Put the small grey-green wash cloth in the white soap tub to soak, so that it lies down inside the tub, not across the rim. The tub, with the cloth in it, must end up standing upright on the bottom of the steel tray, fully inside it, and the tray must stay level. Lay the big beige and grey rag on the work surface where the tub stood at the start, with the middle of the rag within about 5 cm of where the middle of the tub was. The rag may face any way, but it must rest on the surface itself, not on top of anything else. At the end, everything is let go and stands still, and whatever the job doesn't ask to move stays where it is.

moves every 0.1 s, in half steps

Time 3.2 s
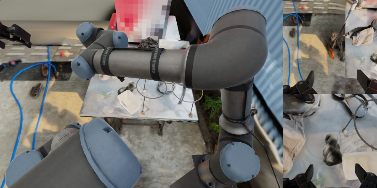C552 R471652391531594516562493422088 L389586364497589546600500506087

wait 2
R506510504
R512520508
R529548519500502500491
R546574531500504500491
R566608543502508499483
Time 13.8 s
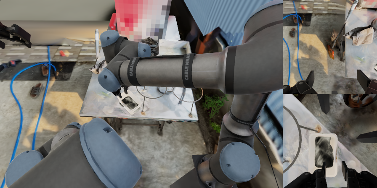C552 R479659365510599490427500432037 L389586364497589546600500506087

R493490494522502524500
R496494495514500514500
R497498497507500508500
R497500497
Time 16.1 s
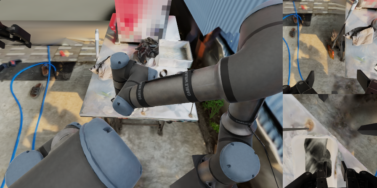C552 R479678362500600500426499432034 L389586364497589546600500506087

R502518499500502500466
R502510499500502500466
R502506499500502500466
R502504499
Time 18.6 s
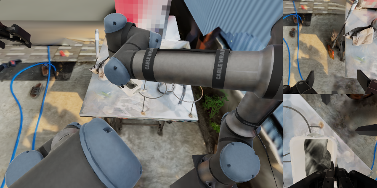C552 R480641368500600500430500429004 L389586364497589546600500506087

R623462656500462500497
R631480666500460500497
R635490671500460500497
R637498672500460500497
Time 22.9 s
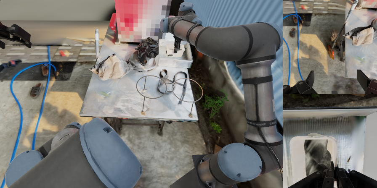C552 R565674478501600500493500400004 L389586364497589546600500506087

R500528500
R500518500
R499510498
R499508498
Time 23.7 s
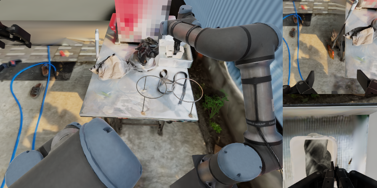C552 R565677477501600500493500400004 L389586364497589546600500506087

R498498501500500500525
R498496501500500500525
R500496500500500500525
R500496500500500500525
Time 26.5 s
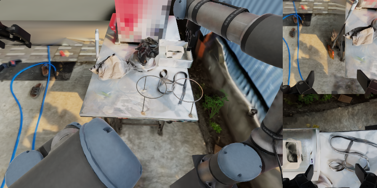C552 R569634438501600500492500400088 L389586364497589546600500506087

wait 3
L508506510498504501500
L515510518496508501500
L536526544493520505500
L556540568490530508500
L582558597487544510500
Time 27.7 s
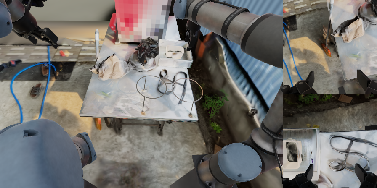C552 R569634438501600500492500400088 L406598384504593536597505474087

L634590652479570517500
L635592654479570517500
L635592654479572517500
L635592654479570517500
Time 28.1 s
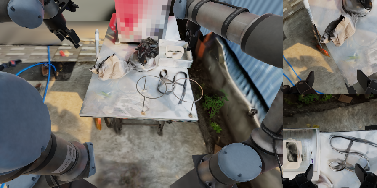C552 R569634438501600500492500400088 L421609402507596525584508447087

L635592654478570515500
L633592655478570515500
L634594652478570515500
L632594653478570515500
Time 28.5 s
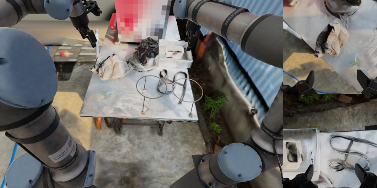C552 R569634438501600500492500400088 L437619421507599514565507424087

L632594653479572517500
L623588641478566515500
L614582629480562514500
L591566602485548510500
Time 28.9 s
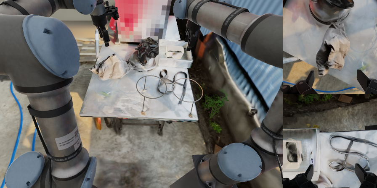C552 R569634438501600500492500400088 L451630438503600504541503409087

L571552578488538509500
L545534551493524505500
L529522530495514504500
L515512516497508503500
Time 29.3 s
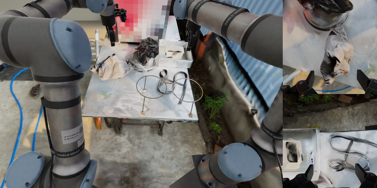C552 R569634438501600500492500400088 L458635445500600500530500404087

L507506508
L503504503
hold
hold
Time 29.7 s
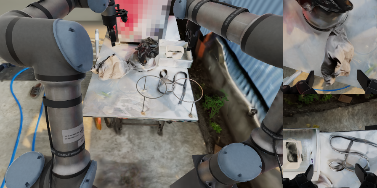C552 R569634438501600500492500400088 L459635446500600500528500404087

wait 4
L500512500
L499524498
L500564496501498497491
L500598494499496498491
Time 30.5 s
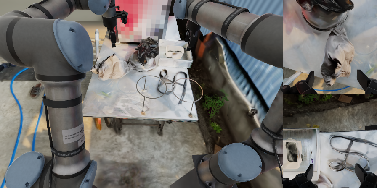C552 R569634438501600500492500400088 L459638446500600500528500404087

L500626494499496498488
L500644494500496500488
L498634494500496500495
L499618496
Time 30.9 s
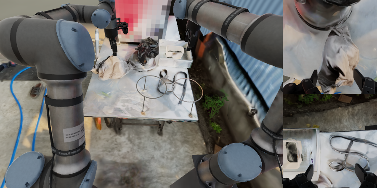C552 R569634438501600500492500400088 L459654445500600500530500404076

L499596496
L499576498
L499554498
L499534498
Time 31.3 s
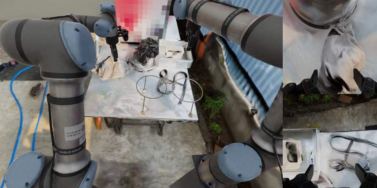C552 R569634438501600500492500400088 L459663445500600500530500405075

L499520498500500500460
L499510498500500500460
L499504498500500500460
hold
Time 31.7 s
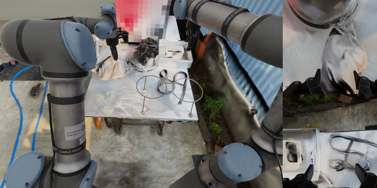C552 R569634438501600500492500400088 L459665445500600500530500405058

L500500500500500500460
L498500501500500500460
L498498501500500500462
L498498501500500500463
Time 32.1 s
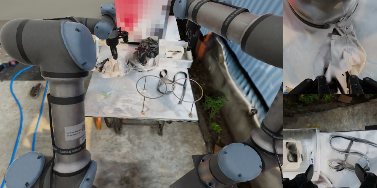C552 R569634438501600500492500400088 L459665445500600500530500405035

L500500500500500500465
L500500500500500500465
L499488498500500500465
L499476498
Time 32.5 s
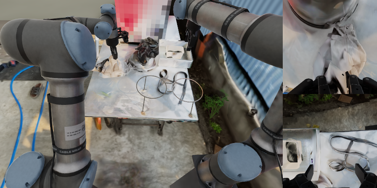C552 R569634438501600500492500400088 L459665445500600500530500405035

L499446498
L499416498
L504398488500498500469
L506386476500496500472
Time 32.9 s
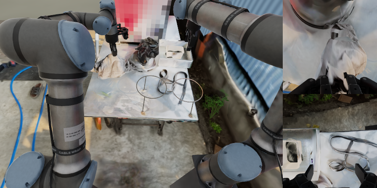C552 R569634438501600500492500400088 L459658444500600499530499405027

L515402449500478500472
L522418425502460499472
L532446393502444499490
L538472370502434499490
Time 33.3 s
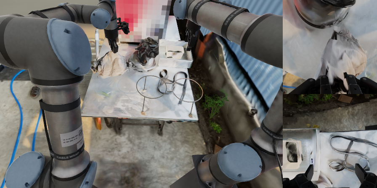C552 R569634438501600500493500400088 L461648436500600499543499410027

L542490353502428499490
L543500344500426500490
L545504339500424500490
L544508337500424500490
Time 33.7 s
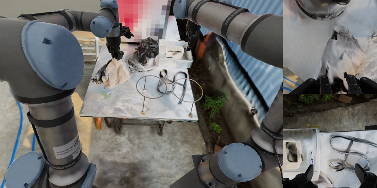C552 R569634438501600500493500400088 L465648420500600499566499425027

L546508336500422500490
L546510336502422499490
L544508343502426499490
L541508351502430499490
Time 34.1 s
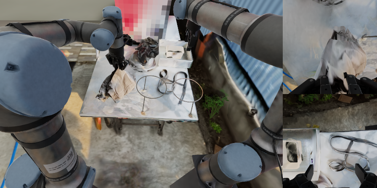C552 R569634438501600500493500400088 L471650400500600499586500449027

L532506378502442499490
L525504404500454500490
L517502438500470500490
L512500463500482500490
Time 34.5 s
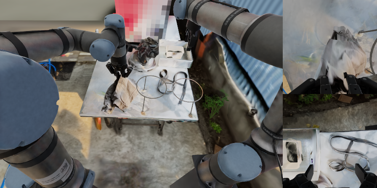C552 R569634438501600500493500400088 L475651386500600499596500472027

L507498480502492499490
L505496492
L503496497
L502494499
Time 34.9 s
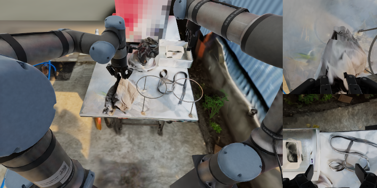C552 R569634438501600500493500400088 L475651384500600500597500474027

L502496499
hold
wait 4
L506508498
L513514495
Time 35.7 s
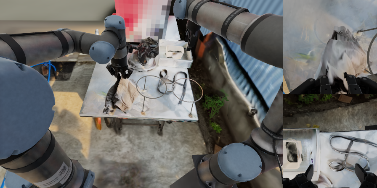C552 R569634438501600500493500400088 L476650384500600500597500474027

L522528491
L530542488
L528546489
L522548489
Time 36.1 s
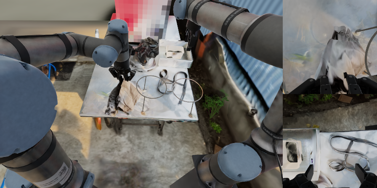C552 R569634438501600500493500400088 L479654383500600500597500474027

L514546492
L509542495
L503532497
L502522499
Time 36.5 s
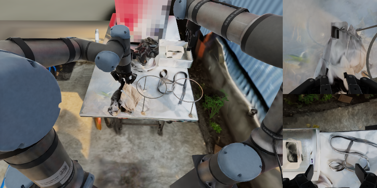C552 R569634438501600500493500400088 L480658382500600500597500474027

L500514500
L500508500
L499506498
L499504498
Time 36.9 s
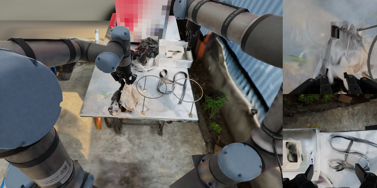C552 R569634438501600500493500400088 L480660382500600500597500474027

L499504498
L500502500498500501540
L500500500498500501540
L500498500498500501540
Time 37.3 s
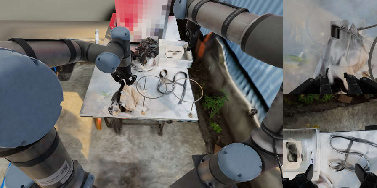C552 R569634438501600500493500400088 L480660382500600500597500474030

L501496502500500500540
L501486502500500500539
L501476502500500500525
L501448502500500500511
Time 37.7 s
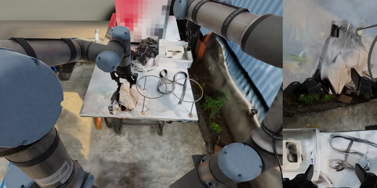C552 R569634438501600500493500400088 L480659382500600499597500474069

L501420502
L488384507
L476356511
L449346524502500499510
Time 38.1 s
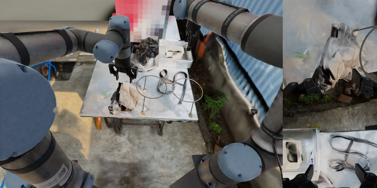C552 R569634438501600500493500400088 L479647383500600499597500474071

L426342535502498499510
L416358539502498499514
L413374540502500499514
L427402533502500499508
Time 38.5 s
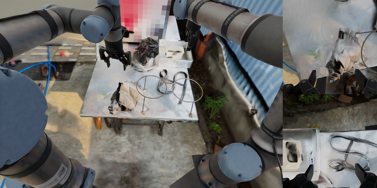C552 R569634438501600500493500400088 L470630387500600499597500475083

L441426525502500499506
L462452517
L476470511
L487484505
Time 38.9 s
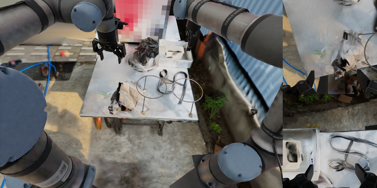C552 R569634438501600500493500400088 L465624389500600499597500474087

L493490503
L496494501
L498496501
hold
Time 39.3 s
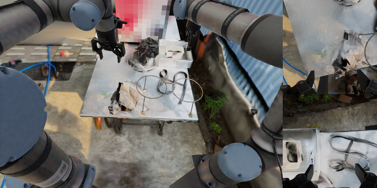C552 R569634438501600500493500400088 L464623390500600500597500475087

hold
hold
hold
hold
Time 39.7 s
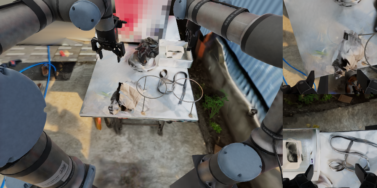C552 R569634438501600500493500400088 L464623390500600500597500475087

hold
hold
hold
hold
